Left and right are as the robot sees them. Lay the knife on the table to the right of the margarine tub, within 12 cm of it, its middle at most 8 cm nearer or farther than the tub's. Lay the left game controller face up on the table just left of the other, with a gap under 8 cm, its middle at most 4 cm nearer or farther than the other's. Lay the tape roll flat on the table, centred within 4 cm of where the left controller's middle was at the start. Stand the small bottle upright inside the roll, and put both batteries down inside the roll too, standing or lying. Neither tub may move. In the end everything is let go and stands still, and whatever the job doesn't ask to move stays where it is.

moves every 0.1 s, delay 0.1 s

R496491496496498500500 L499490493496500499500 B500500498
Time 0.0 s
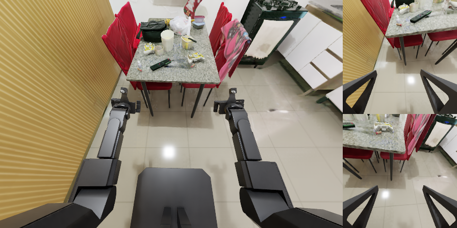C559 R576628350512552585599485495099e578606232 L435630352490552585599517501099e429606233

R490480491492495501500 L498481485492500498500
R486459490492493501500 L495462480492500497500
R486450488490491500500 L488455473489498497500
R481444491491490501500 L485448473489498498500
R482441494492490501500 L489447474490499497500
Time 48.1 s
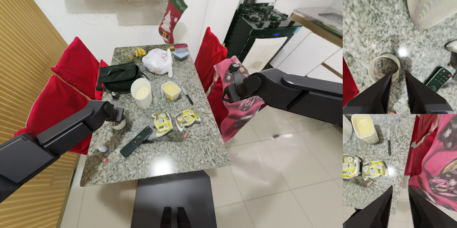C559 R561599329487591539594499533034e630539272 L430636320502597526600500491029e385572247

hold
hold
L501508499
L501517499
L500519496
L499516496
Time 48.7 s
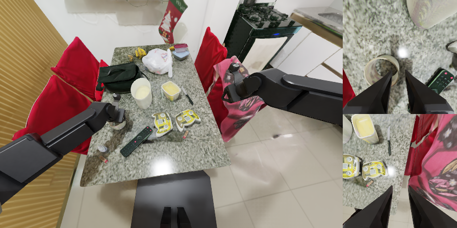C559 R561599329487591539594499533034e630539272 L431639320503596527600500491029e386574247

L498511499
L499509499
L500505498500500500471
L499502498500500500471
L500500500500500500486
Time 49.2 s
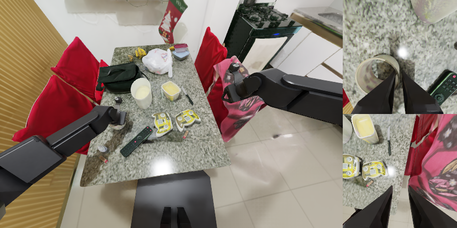C559 R561599329487591539594499533034e630539272 L431644320503596526600500491009e388575247

hold
hold
hold
L498488502
L498476504
L491474518
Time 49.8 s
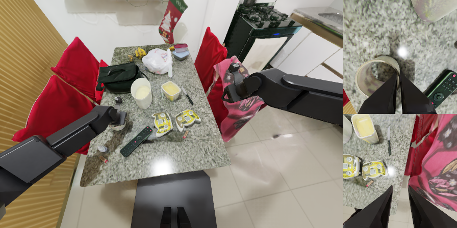C559 R561599329487591539594499533034e630539272 L431643319503597524600499491005e388575247

L483475535503501501496
L473479538503499503496
L473486532502497503496
L478490526
L481490524
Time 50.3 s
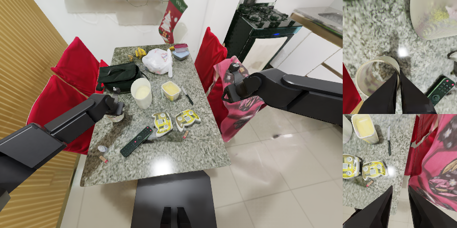C559 R561599329487591539594499533034e630539272 L427637331503597525599500489005e388572254

L486490520
L491492516
L496493512
L497496509
L498500507
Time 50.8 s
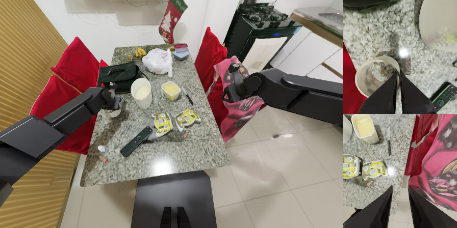C559 R561599329487591539594499533034e630539272 L422636337501597525600501491005e388570257

L498502507
L499501507
L498501507
L497500507
L498498505
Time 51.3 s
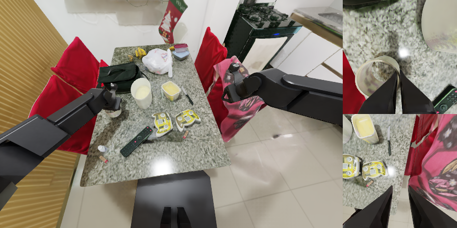C559 R561599329487591539594499533034e630539272 L421639338502597525600500491005e389571258

L500495505e502502500
L500495505
L500495505
L497495503
L497496502
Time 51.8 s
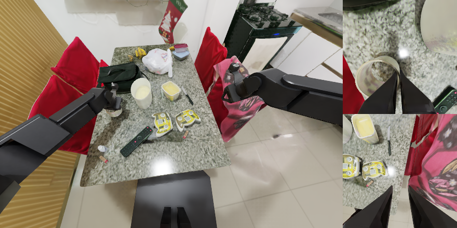C559 R561599329487591539594499533034e630539272 L422639339502597525600500490005e390572258

L497496502
L497497501
L498498501
L498498500
L499498500
L499498500
hold
L498507499
L497514498
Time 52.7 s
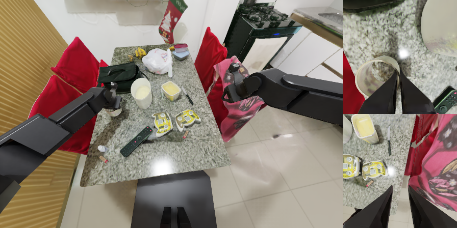C559 R561599329487591539594499533034e630539272 L422638340502597526600500491005e390572258

L496517496
L500517495
L505511497499501499524
L507507497499501499524
L506505497499500499517
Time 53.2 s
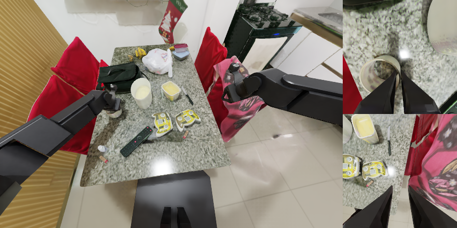C559 R561599329487591539594499533034e630539272 L419642340502596527600501491010e391573258

L506505497
L506505497
L506505497
L505504497
L503488497499501500500
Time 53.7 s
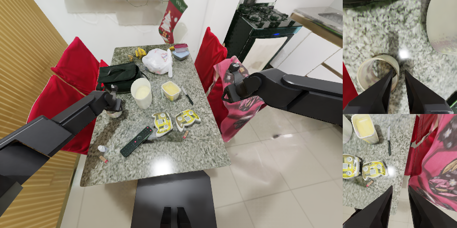C559 R561599329487591539594499533034e630539272 L420643340502596527600500491027e391573258

L501472497499502501500
L500469491500511503513
L492474484500516505513
L487483478499517507507
L492490476499518507500
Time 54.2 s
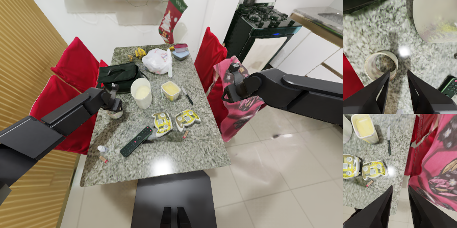C559 R561599329487591539594499533034e630539272 L422635335504597523597502476039e387569256

L494495473497519507500
L493495472497519507500
L491493474498518507500
L492494473497518507500
L493495473497518507500
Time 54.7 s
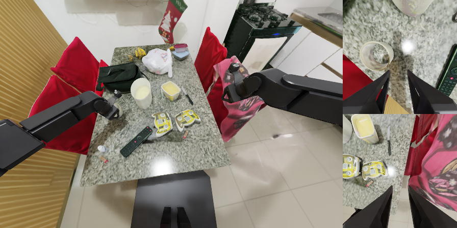C559 R561599329487591539594499533034e630539272 L422634324502598519585508448039e380562252

L493495473498518507500
L492495473498518507500
L493496472497518507500
L493496473497518507500
L494496472497518506500
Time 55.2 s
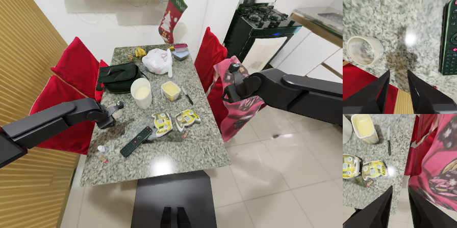C559 R561599329487591539594499533034e630539272 L421633311497599515559514420039e376555248

L493496472497518506500e492487489
L493497472497518507500e493488490
L494496474498517506500
L494493476498517506500
L492494474497518506500
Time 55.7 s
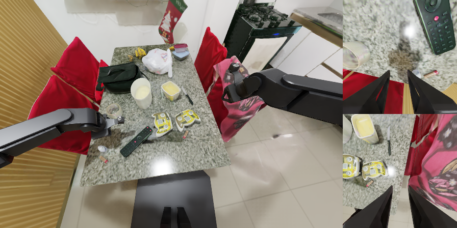C559 R561599329487591539594499533034e630539272 L421633299492599512529514405039e373551246

L495496473497518506500
L494496473497518507500
L495496471497518506500
L495496471497518506500
L494496470496518506500
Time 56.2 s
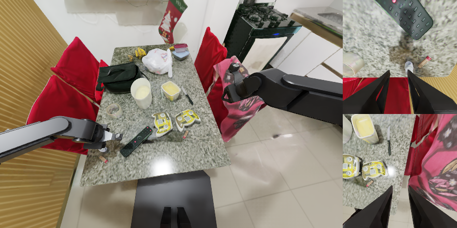C559 R561599329487591539594499533034e630539272 L420633287486598512495512401039e372547244

L496496472496518505500
L495496472497518506500
L495496471497517506500
L496496469496518505500
L494504476497515505500
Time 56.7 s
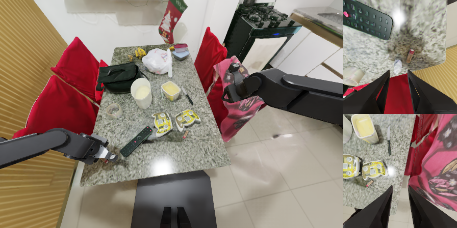C559 R561599329487591539594499533034e630539272 L419634275481597514462505408039e371545243

L493510481497510504500
L493512485497508503500
L495508490498505502500
L496508494
L497509497
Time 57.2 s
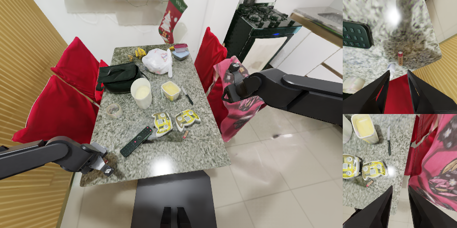C559 R561599329487591539594499533034e630539272 L417638269478596515448501415039e371545242

L498510497
L499509498
L498508499
L498508499
L498508498
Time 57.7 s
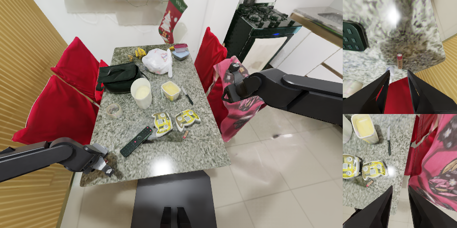C559 R561599329487591539594499533034e630539272 L416642269478596514447501415039e371547243

L499505497
L500502497
L500500498
L500500498
L500500498
L500500498
hold
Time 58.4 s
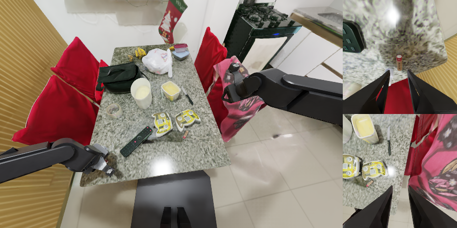C559 R561599329487591539594499533034e630539272 L416643269478596514447500415039e372548243

hold
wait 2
L500507499
L501515498
L501516496
L500512497498500500500
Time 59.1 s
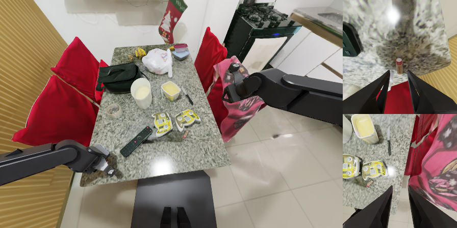C559 R561599329487591539594499533034e630539272 L416646269478596515447501415039e372550243

L497507499
L497506501
L499504500
hold
L500500500500500500468
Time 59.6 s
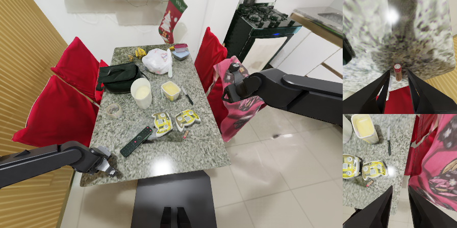C559 R561599329487591539594499533034e630539272 L415650269478597513447499415039e374553244

L500499500500500500468
L500499500500500500483
L500500500500500500495
L500499500500500500495
L500499500500500500495
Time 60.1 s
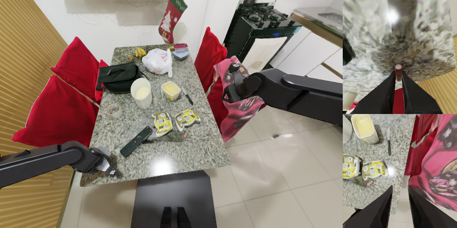C559 R561599329487591539594499533034e630539272 L415651269478597513447499415013e373552244

L502486498
L505472497500499499490
L506456499499493497490
L496446505499486498490
L491449518502485498490
L493457522501484497490
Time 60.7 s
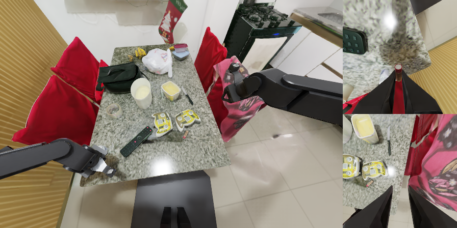C559 R561599329487591539594499533034e630539272 L419639264480598504457495410013e371547242

L492468529500483498490
L490476538501483499490
L487485544501482499490
L489491546500483499490
L495495535501489499490
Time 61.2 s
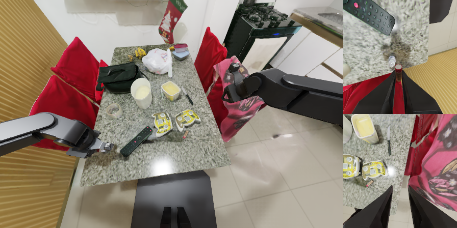C559 R561599329487591539594499533034e630539272 L417626275486599494485492401013e369539243

L497496535501489498490
L495495537499486497490
L494496538501488498490
L496496537500488497490
L495495538499486497490
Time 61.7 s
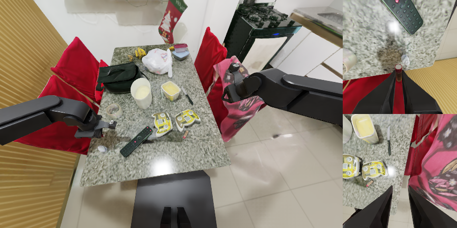C559 R561599329487591539594499533034e630539272 L416626291493599487508487401013e373544250

L495496537500488499490
L496496535499488498490
L496496538499485497490
L495496535500488498490
L496496533499488497490e509493523
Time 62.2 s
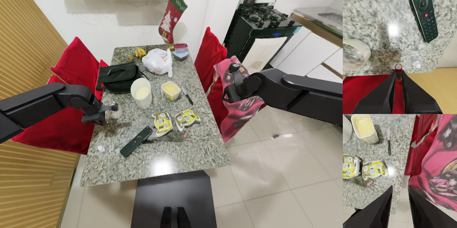C559 R561599329487591539594499533034e630539272 L416625307501598483528483406013e377547259

L495496537498485497490e511491527
L492495533499488500490
L495498532498488499490
L496498534497486497490
L496497533499488498490e515492525
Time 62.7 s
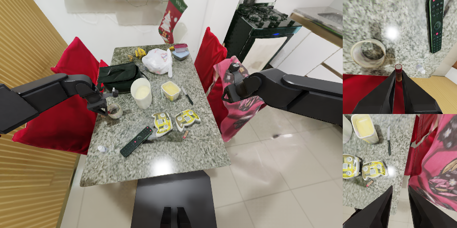C559 R561599329487591539594499533034e630539272 L415626322510597479547477415013e383547269

L496499529500490498490e514491524
L491503523498491500490
L495505522498491499490
L498503519499493499490
L498498513500495499490
